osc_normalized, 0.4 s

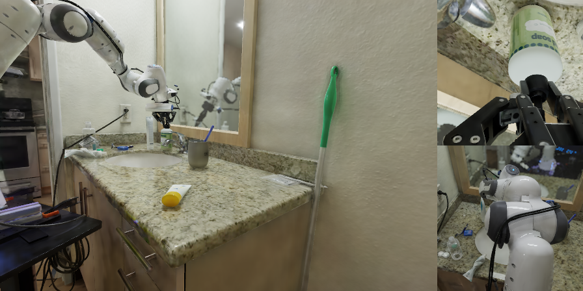R 793 -79 145, 48 15 -87, -31 95 -1, 27. Camera -269 -847 228, 91 38 -15, 39 -92 3

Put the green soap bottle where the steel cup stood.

[-0.002, 0.002, 0.000, 0.000, 0.000, 0.000, 1.00]
